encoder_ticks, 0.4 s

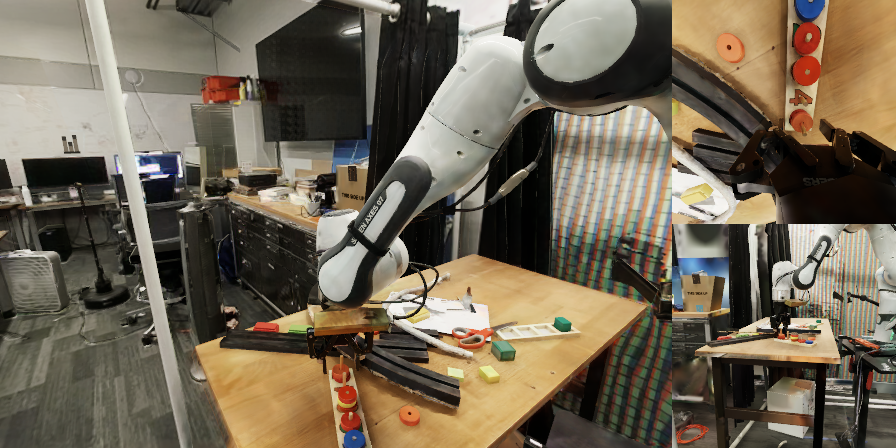R joints 0 24 3 -125 -4 149 44, 561 30 35, -1 0 -100, 61 79 0, 62. Camera 130 459 508, 69 -68 -24, -70 -71 -2
2046,2318,2084,626,2002,3744,2550,62

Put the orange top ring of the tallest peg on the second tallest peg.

2045,2314,2085,622,2002,3744,2551,61
